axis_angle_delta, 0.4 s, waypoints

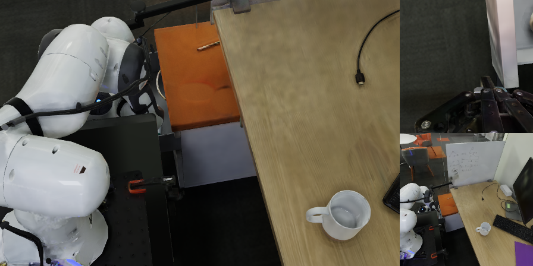R 413 -19 -304, 12 12 -99, -11 -98 -13, 0. Camera -329 -210 1121, 47 -7 -88, -16 -99 0

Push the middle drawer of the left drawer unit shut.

position: -0.3 0.1 0.1; rotation: 0.34 -0.06 -0.94 0.2; gripper: 0.0
